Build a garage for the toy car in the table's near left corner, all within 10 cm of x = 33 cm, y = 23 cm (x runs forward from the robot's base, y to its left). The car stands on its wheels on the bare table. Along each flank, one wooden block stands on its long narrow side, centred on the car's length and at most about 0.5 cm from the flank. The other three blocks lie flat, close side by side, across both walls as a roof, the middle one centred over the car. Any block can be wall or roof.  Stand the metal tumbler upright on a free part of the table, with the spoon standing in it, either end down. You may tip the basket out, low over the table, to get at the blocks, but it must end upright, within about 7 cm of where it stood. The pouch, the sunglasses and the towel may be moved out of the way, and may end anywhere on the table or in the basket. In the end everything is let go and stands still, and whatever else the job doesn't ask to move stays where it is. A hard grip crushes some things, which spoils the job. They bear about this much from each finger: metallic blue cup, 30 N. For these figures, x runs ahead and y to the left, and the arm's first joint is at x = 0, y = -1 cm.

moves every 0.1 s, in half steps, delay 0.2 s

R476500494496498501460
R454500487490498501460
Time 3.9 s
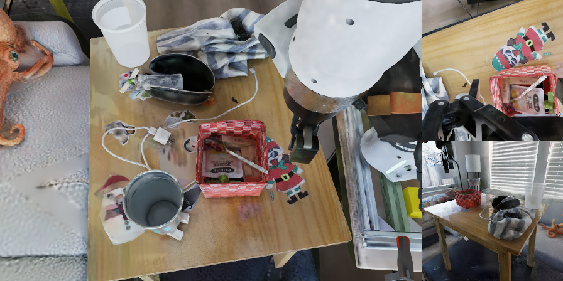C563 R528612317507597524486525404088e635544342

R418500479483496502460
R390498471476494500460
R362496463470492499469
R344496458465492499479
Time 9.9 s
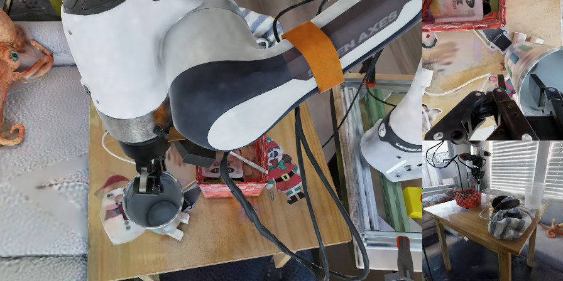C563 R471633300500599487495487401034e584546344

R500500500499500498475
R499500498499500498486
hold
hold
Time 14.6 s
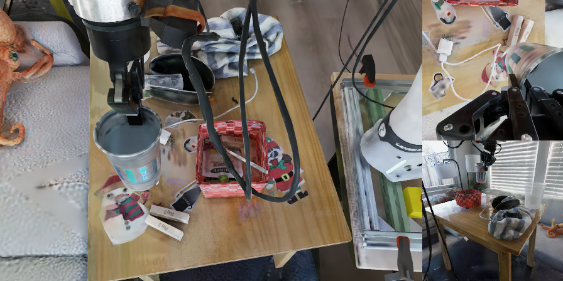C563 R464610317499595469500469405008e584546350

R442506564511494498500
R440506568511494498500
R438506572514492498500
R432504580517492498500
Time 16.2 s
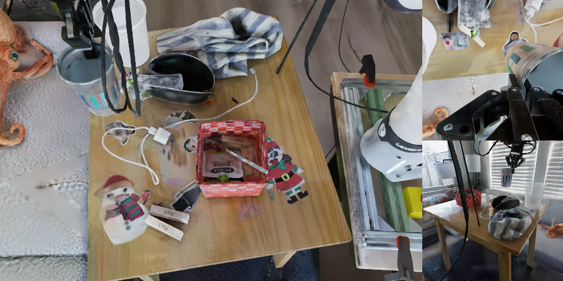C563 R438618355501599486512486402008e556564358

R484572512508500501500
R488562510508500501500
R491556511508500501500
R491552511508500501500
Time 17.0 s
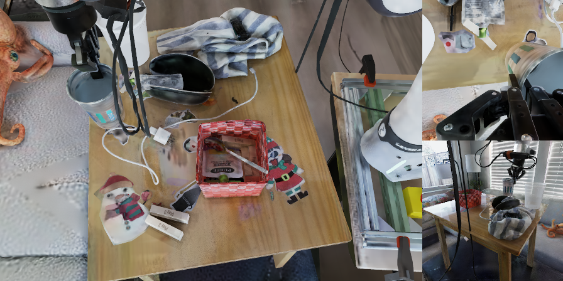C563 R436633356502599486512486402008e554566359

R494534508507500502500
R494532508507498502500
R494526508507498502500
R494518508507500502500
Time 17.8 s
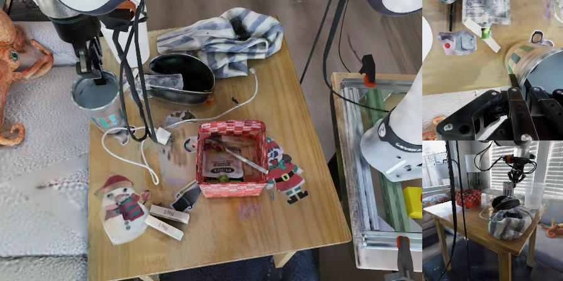C563 R436638356502599486512486402008e554566359

R495510507507500502500
R497508503
hold
hold
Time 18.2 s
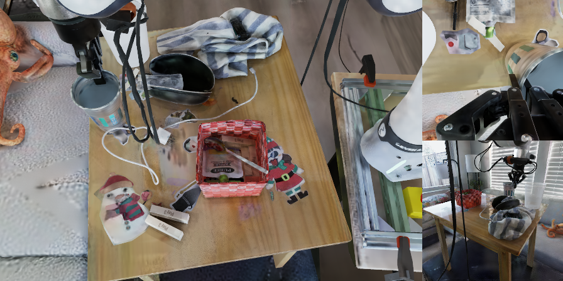C563 R435639358501599489513489401008e554566359

hold
hold
hold
hold
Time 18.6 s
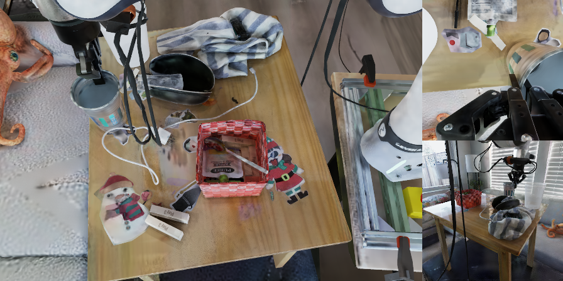C563 R435639357501599490513490401008e554566359

hold
R502502499500502497516
R502502499500502497516
R500500500499500498514
R498496501
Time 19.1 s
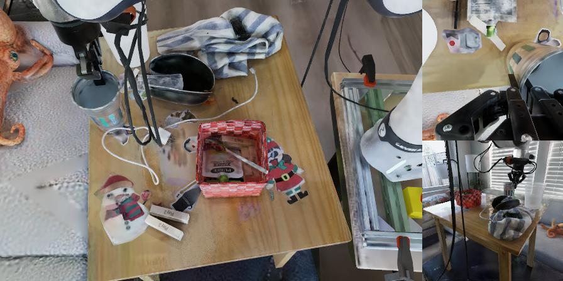C563 R435639357501599490513490401015e554566359

R497494503
R497494503
R497494503
R497494503
R498494501
R498496501
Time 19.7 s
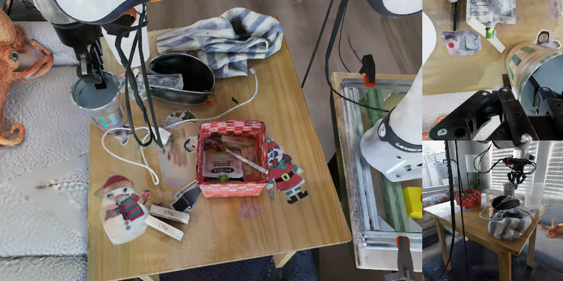C563 R435640357501599490512490401024e554566359

hold
hold
hold
R497478500
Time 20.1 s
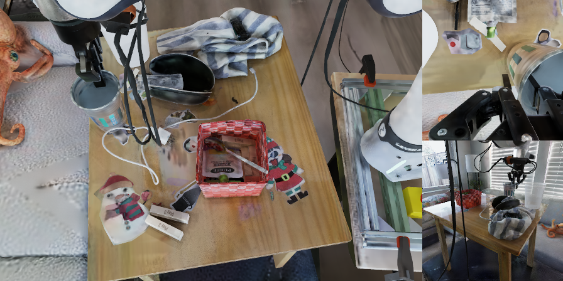C563 R435639358501599490512490401024e554566359

R497452503
R503412503500494500500
R508382501501488502500
R540402479507462502500
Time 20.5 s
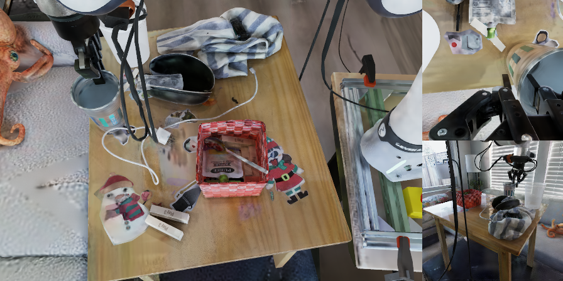C563 R436635358502599490512490401024e554566359

R570430458513438502500
R599466443517422501500
R621490435518414500500
R634502434521412500500
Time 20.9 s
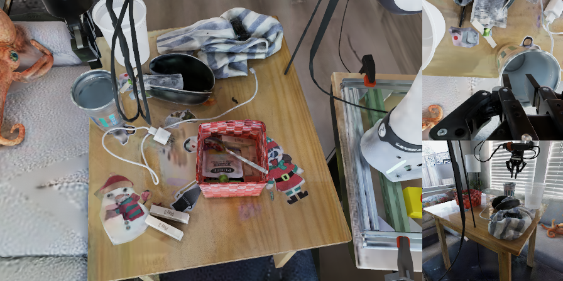C563 R440621355502600492530491405024e557563357

R638508439521410503500
R639510443522410504500
R638510446522408507500
R640510447522408507500
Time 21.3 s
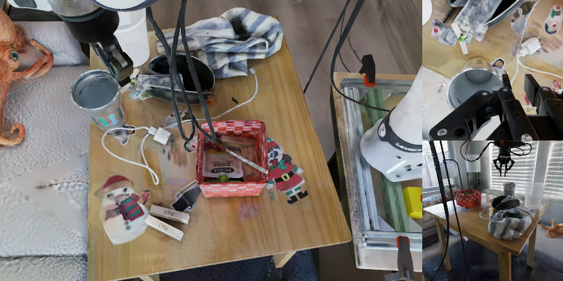C563 R455620343506600500568496427024e570553353

R638510449521408509500
R637510450521410509500
R635510451521410509500
R632510454521410509500
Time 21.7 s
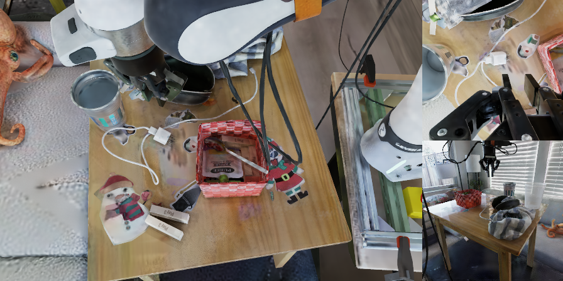C563 R472620332503600509593501464024e587545348

R629510454521408509500
R628510455519408510500
R625510455519408510500
R624510453518408511500
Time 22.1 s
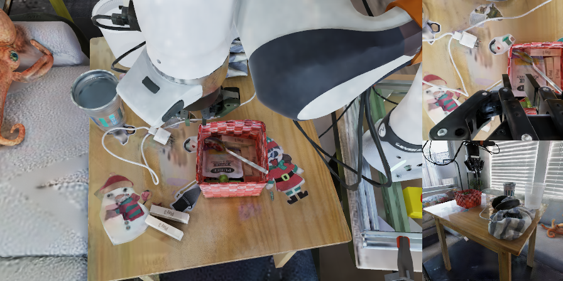C563 R489620322496599517600502509024e606542343

R622510452516410510500
R614510457514416509500
R603508460512422508500
R569510479507448508500
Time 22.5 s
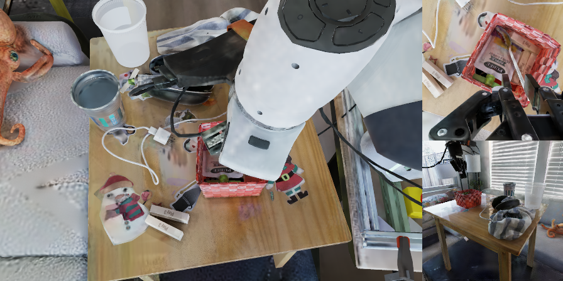C563 R506620312487597521585500553024e625542343

R539510496501470507500
R514510507498486507500
R499512508497492505500
R497512505495494504500
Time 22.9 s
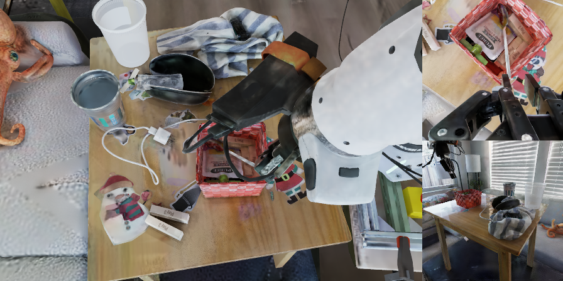C563 R517619307480595522569498572024e637545346

R497512505495496504500
R498508504
R504504502
R504500499
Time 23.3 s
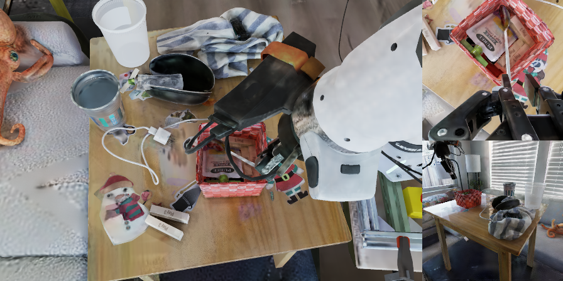C563 R516621308478595521567499574024e638545346

R503498497
hold
hold
hold
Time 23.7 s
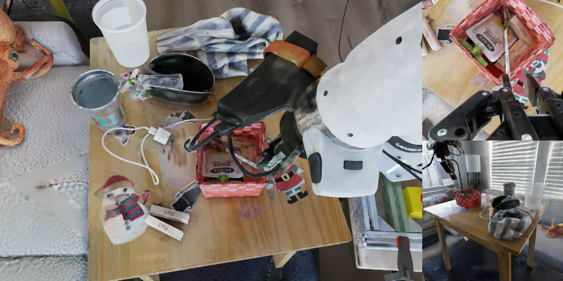C563 R517621308477595520567501574024e640545347

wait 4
R493530504
R485558510
R485562513
R482572519
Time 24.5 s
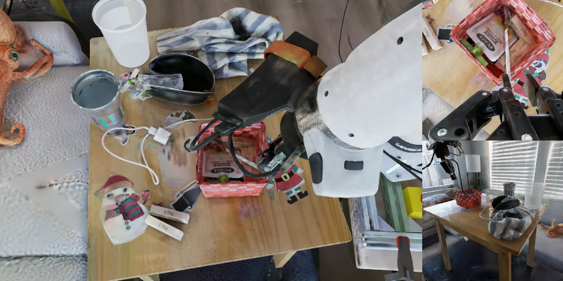C563 R517623308477595520566501575024e639545347

R479568521
R477562523
R480544523
R481536521
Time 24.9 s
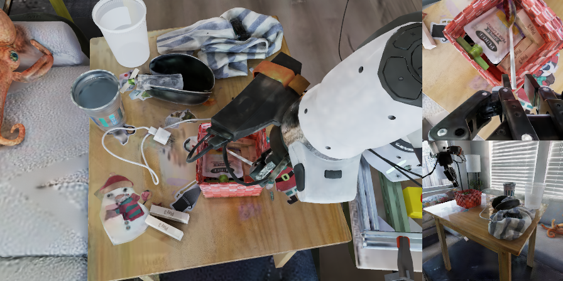C563 R515633309478596518566501575024e636544346

R482530519
R483526517505502503500
R485526519505502503500
R486522517505504503500
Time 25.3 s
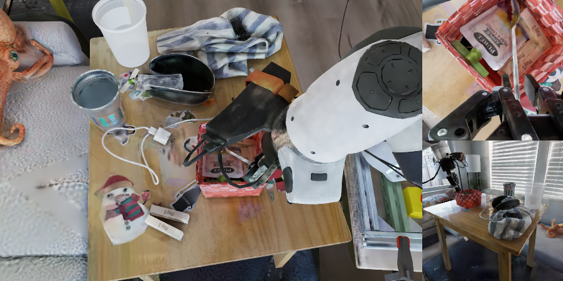C563 R514639310478596518566501575024e634544346

R485520516504504505500
R485518516504504505500
R485518516504504505500
R486516515503504503500
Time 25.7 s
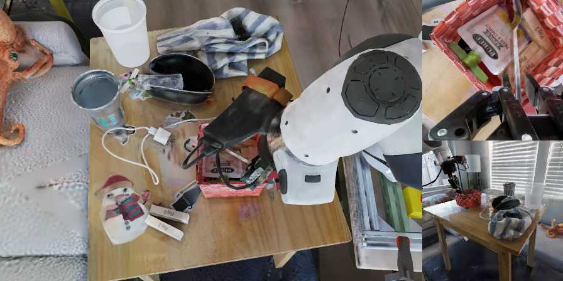C563 R513642311478596518565501576024e632543345

R488512513503506503500
R489506512504506502500
R489502512505506503500
R491500511505504503500
